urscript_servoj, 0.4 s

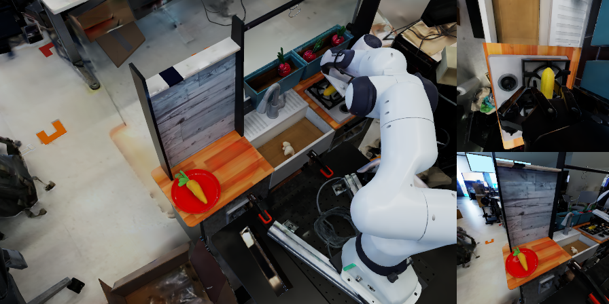R joints -39 79 -2 -60 22 148 30, 602 -475 156, 25 2 -97, 97 6 25, 46. Camera -36 487 1414, 43 -29 -85, -56 -83 0
servoj([-0.6777, 1.3832, -0.0343, -1.0413, 0.3782, 2.5754, 0.5253])
rq_move(121)

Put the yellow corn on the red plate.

servoj([-0.6778, 1.3936, -0.0347, -1.0143, 0.3761, 2.5662, 0.5295])
rq_move(255)
